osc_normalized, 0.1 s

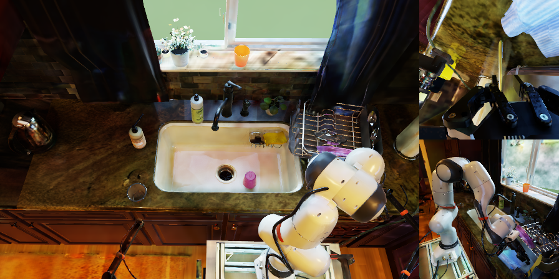R 381 -397 97, 34 -69 -64, 69 65 -33, 34. Camera -267 269 1423, 52 3 -86, 5 -100 0

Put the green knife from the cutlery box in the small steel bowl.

[0.012, -0.029, -0.029, 0.000, 0.000, 0.000, 0.23]
